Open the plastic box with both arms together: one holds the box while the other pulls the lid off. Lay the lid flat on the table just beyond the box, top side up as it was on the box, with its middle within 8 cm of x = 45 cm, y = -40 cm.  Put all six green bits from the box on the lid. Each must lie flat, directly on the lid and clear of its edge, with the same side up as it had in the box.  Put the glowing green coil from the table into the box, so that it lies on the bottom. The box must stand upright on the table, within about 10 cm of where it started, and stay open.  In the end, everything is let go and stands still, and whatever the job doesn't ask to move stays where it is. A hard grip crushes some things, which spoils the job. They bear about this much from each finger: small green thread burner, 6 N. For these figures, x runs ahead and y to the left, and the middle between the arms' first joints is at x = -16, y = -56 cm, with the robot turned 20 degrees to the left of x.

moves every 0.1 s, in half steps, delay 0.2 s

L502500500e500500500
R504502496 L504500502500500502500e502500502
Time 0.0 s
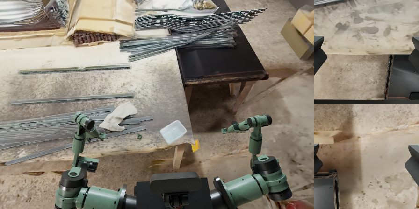C558 R619810386501596527600499503077e640792326 L388809372501600501600499508076e374785326

R504502496 L511498509502500504500e506498506
L519498513504498506500e507496508
L527496516506498508500e511496513
L535494518507500508500e517494517
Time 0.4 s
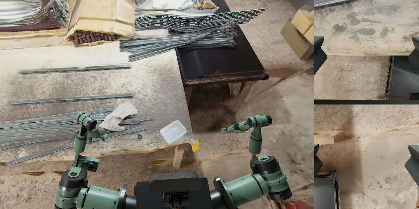C558 R619810387500596527600499503077e640792326 L390809373499600501600501508076e376784328

L543492521507500510500e521492519
L551490523509498513500e525488524
L559490526513500513500e528488526
L565488524515502511500e530488526
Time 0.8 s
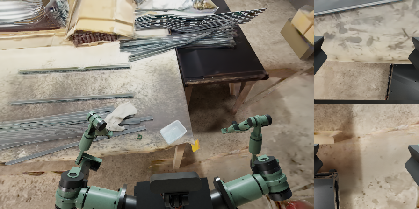C558 R619810386500596527600499503077e640792326 L399807377491599507599509510076e380782332

L571486524517500511500e534484528
L577486523519500513500e538482530
L583484521521502513500e542480533
L589482517523504509500e544478531
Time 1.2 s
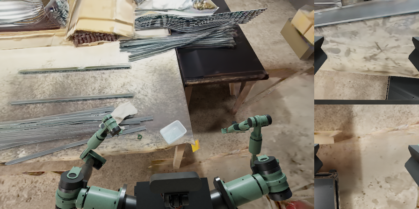C558 R619810386500596527600499503077e640792326 L415805383481596519598516512076e388779338

L591482514528504508500e546478529
L594484510530504508500e550476527
L596484504530506506500e552474527
L598486496530510504500e555472525
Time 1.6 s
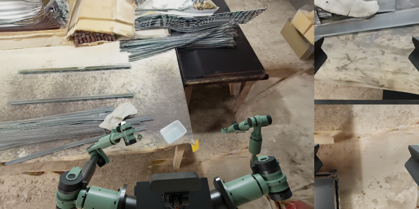C558 R619810386500596527600499503077e640792326 L435801386475589538597521514076e398774345

L599488492532510502500e555472523
L595490486532510500500e557472520
L593492480532514498500e557472516
L590496475530516496500e555472513
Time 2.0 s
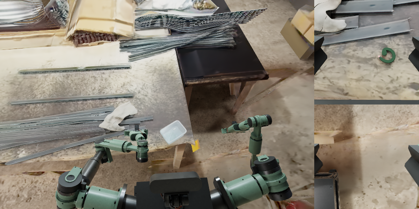C558 R619810386500596527600499503077e640792326 L456798385476577559597520514076e410768350

L582502471528516494500e555470511
L576506469529518492500e554472509
L570508466526520494500e554472505
L562512464525520491500e554474503
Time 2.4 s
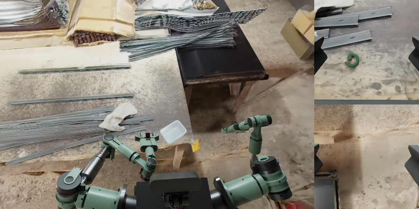C558 R619810386500596527600499503077e640792326 L475797380487561578599512507076e423761353

L552518465523522491500e548476501
L544520467520522493500e546476499
L538522468516522493500e546478497
L530524470514522493500e542480497
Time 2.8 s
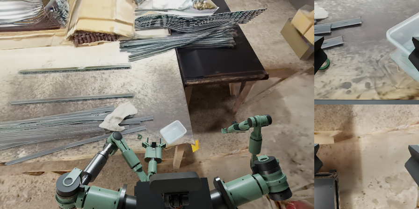C558 R619810386500596527600499503077e640792326 L488800372503545589600505494076e434755354

L520526473512520493500e540482494
L515526477510520495500e536484494
L509524483510518497500e532486494
L503524486508518496500e528488494
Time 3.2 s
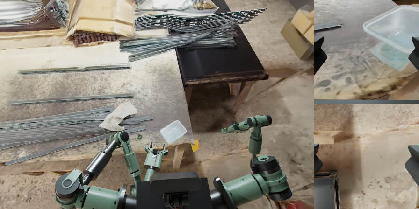C558 R619810386500596527600499503077e640792326 L494805366520534592598500478076e444750353

L501524488506516498500e524488493
L496522492504514498500e522490493
L496518494502512498500e518490495
L494516498502510500500e516492495
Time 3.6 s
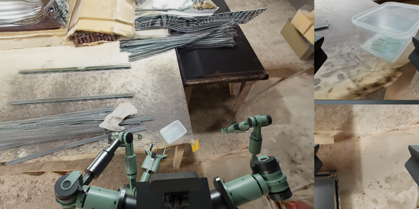C558 R619810386500596527600499503077e640792326 L495810364533528590594499466076e450747351

L492514500502510500500e512494497
L492512500502508500500e508498496
L494510500e506500496
L498506498e504500498
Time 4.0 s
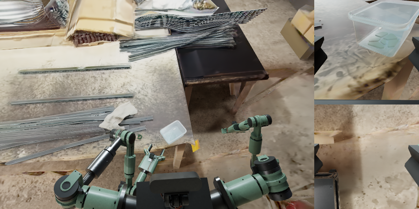C558 R619810386500596527600499503077e640792326 L494813364540525588591500459076e454745351

L500504498e500502500
L498504498
L498502498
hold
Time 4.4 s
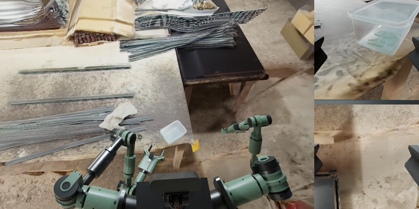C558 R619810386500596527600499503077e639793325 L494813363541525588591499458076e455745350

L498502498
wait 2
R490506499498498506500e494502498
R460520500493494520500e476510493
R420534499486488537500e453518487
R382540497482486557500e433524482
R354534493482486573500e417526475
R336518492483488587500e406524468
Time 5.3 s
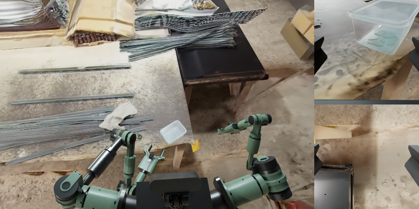C558 R606815386479596519598520509077e632795324 L494813363541525588591499458076e455745350

R336496496488494595500e402520464
R348476499492502598500e402516460
R372464504492512594500e406510458
R403458512493518586500e416504461
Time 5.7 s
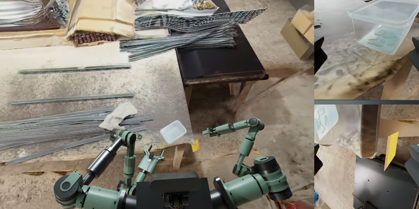C558 R573817386423563507564577511077e613800317 L494813363541525588591499458076e455745350

R435462516494520572500e432500468
R459472514495518554500e447498475
R479484509496512532500e469498484
R494496504497506512500e488500493
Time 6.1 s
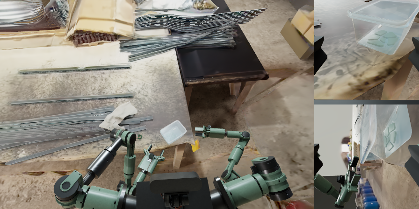C558 R555809388402510517511599502077e597801310 L494813363541525588591499458076e455745350

hold
hold
hold
hold
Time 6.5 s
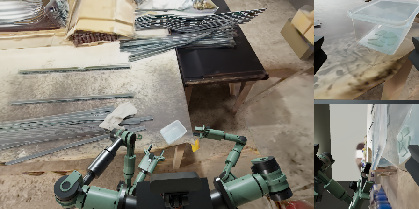C558 R553808389402501520501600500077e594800308 L494813363541525588591499458076e455745350

R498506502500500500460
R498512504500500500460
R500510502500500500461
R500510502500500500481
R498510504e521506491
R498510504e523506489
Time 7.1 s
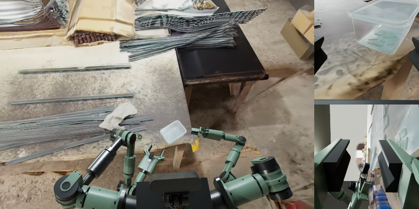C558 R553810390402500521501600501026e594800308 L494813363541525588591499458076e455745350

R502512500
R500510502
R500508502
R500506502
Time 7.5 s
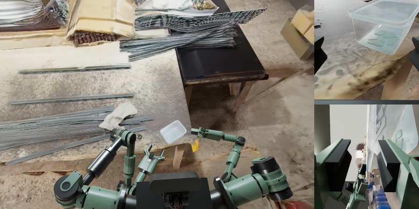C558 R552812390402500521501600500027e597801307 L494813363541525588591499458076e455745350

R500506502
R500504502e518504493
R498502500e519504491
R498504500
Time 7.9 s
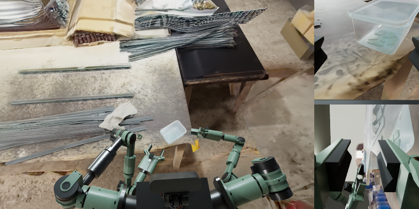C558 R552814391402500521501600501027e598801307 L494813363541525588591499458076e455745350

R496502502
R496502502
R496502500
R496502500e512502493
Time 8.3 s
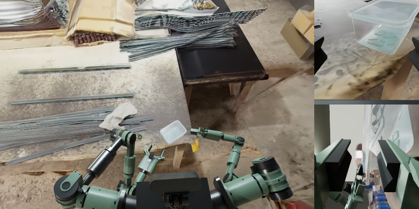C558 R552814391402501521501600500027e600802305 L494813363541525588591499458076e455745350

R496502502e516504493
R498504500
R498504500
R496502502
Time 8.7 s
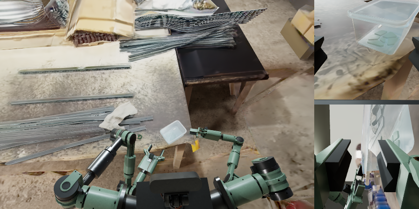C558 R551814391402501521501600501027e601802305 L494813363541525588591499458076e455745350

R496502502
hold
Re512502497
Re512502497
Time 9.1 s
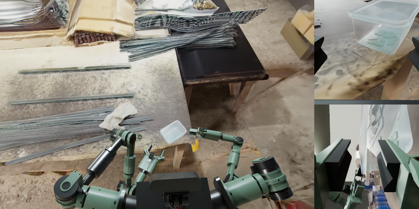C558 R550815391402501521501600500027e601802304 L494813363541525588591499458076e455745350

hold
hold
hold
hold
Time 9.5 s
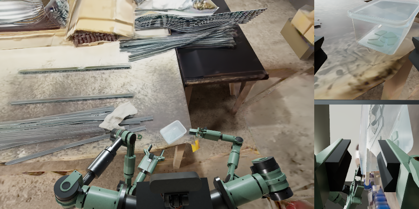C558 R550815391402501521501600501027e602802304 L494813363541525588591499458076e455745350

R494500500498500500500
R490500499
R490500499
R490498499
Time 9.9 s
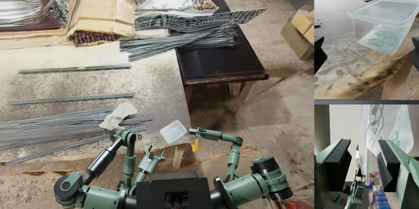C558 R549815391402501521501600500027e602802304 L494813363541525588591499458076e455745350

R490498499
R492500500e510502493
R492500500e515504491
R494500498
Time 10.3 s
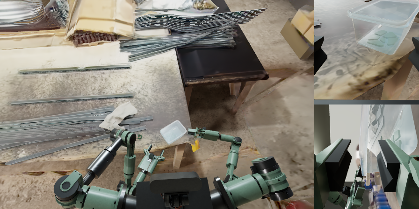C558 R547815391402501521501600500027e601802303 L494813363541525588591499458076e455745350

hold
R496500500
R496500502
R496500502
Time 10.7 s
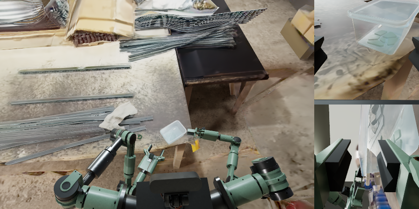C558 R546815391402501521501600500027e602803302 L494813363541525588591499458076e455745350

R496500502e514502497
R494500500e516502495
R496500500
R496500502
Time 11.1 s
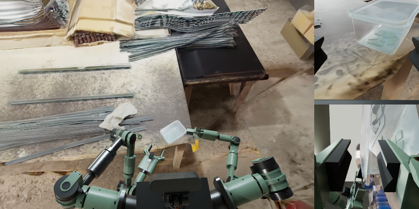C558 R545815391402501521501600500027e602803301 L494813363541525588591499458076e455745350

R496500502
R496500500
R496500500
R496500502
R496500502500500502473e514502499
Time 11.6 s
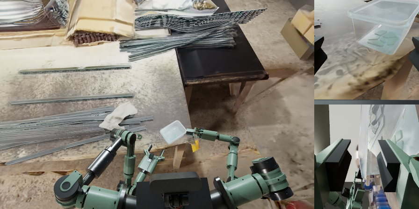C558 R544815391402501521501600500027e603803301 L494813363541525588591499458076e455745350

R498500500500500502473e514502497
R502502500500500500484
R500500500500500498492
R500500500500500500492
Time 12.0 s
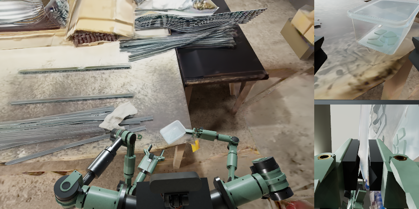C558 R543814391402500520500600499008e604803301 L494813363541525588591499458076e455745350

R500502500500500500492
hold
hold
hold
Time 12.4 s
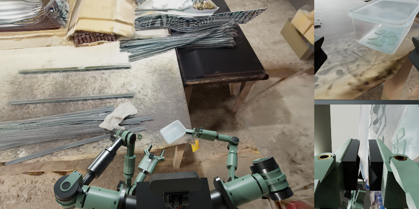C558 R543815391402500521500600499008e604803301 L494813363541525588591499458076e455745350

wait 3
R500494500
R500490500
R492492496500506500492
R484496493500512500492
R485498491500512500492
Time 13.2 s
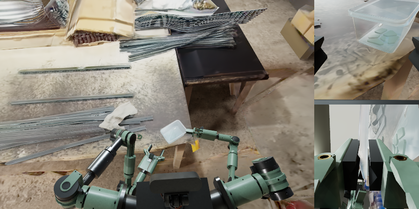C558 R543814391402501522501600500008e604803299 L494813363541525588591499458076e455745350

R490498493498506502492e502502468
R490498493498506502492e508502468
R490500493500508500492
R488500493500508500492
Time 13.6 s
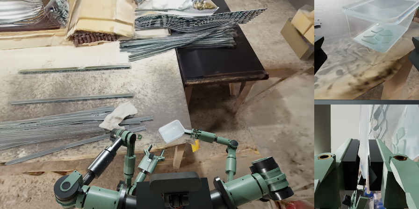C558 R540813390404501529500600500008e600804292 L494813363541525588591499458076e455745350

R488500495500508500492
R490500495498508500492e506500468
R494500496e522502475
R494502494500502500492
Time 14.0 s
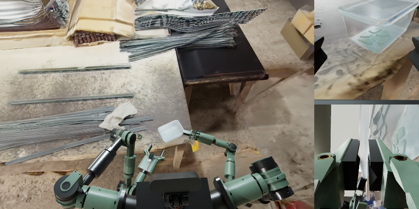C558 R538813389406501535501600500008e598804286 L494813363541525588591499458076e455745350

R494500498500504500492
R494500498500504502492
R494502496500504502492e517500479
R494500498498504500492e523502477
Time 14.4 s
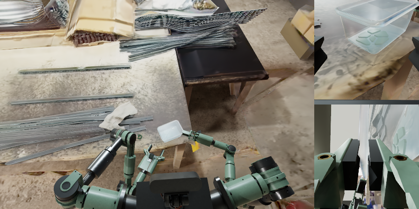C558 R537813388407501537501600500008e600804282 L494813363541525588591499458076e455745350

R496502496
R496500498500504500492
R496500498
R496500496e521500485
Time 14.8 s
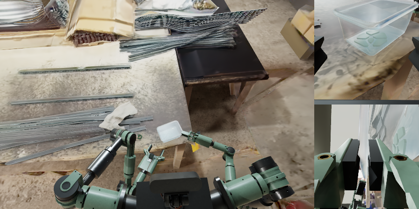C558 R536814388408501540501600499008e602804278 L494813363541525588591499458076e455745350

R496500498500504502492e527502486
R496502498
R496500498
R498502498
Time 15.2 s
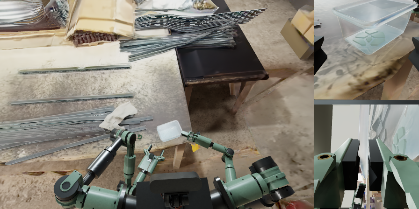C558 R535814388409501542501600500008e604804276 L494813363541525588591499458076e455745350

R498504500e522502493
R498504500e528502494
R500504498
hold
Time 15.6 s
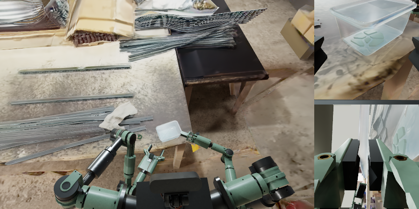C558 R534814387409500542500600500008e606804275 L494813363541525588591499458076e455745350

hold
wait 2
L509512515e492500506
L527532548e473498516
L538540574e460498524
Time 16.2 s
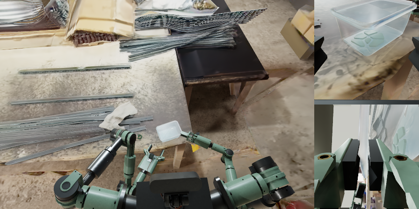C558 R534814387409500542500600500008e607804275 L494814364541525587591500457076e454745351

L530528564500502498500e467498520
L512510529e485500509
L502502504
hold
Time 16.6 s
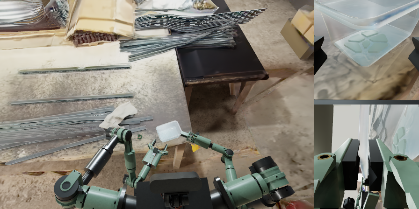C558 R534814387409500542500600500008e607804275 L500820376542525587590499457076e448745354

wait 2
L502502504500500500486
L504502508500500500486
L504502508500500500490e465518508
L504502508e453526509
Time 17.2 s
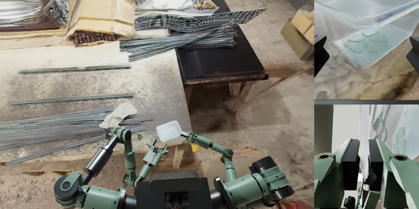C558 R534814387409500542500600500008e607804275 L501821376542525587590499457067e447745354

L500504508
L502502506
L502502504e464524502
L502502504e452530503
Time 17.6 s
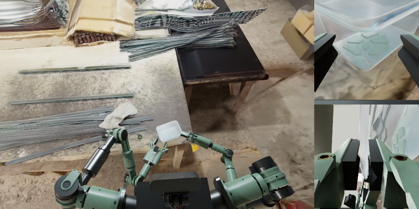C558 R534814387409500542500600500008e608804275 L501821378542525587590499457060e441748356

L500504504
L502502504
L502502504e474518498
L502502504e468522498
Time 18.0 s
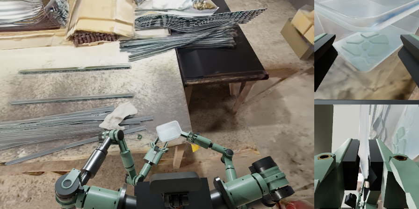C558 R534814387409500542500600500008e608804275 L502822379542525587590499457060e435751356

L500504504
L502502504
L502500504
L502500504e486510497
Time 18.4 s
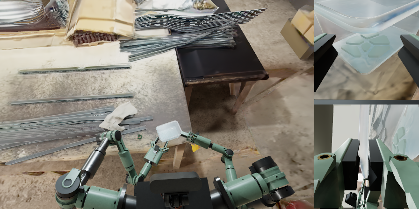C558 R534814387409500542500600500008e608804275 L502822380542525587590499457060e432754356

L502502504e484512497
L500504502
hold
hold
